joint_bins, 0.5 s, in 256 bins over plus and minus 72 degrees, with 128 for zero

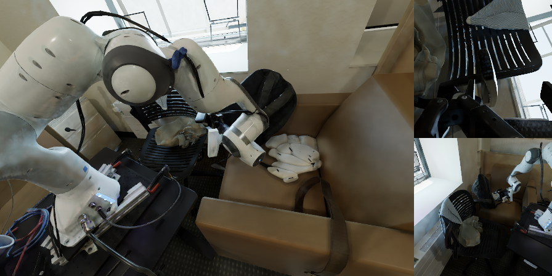R joints -43 67 2 -94 71 88 -56, 528 -119 -11, 39 92 -5, 29 -7 96, 78. Camera 30 -551 533, 51 48 -71, 52 -83 -19

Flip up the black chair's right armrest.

135 127 132 123 135 136 130 223
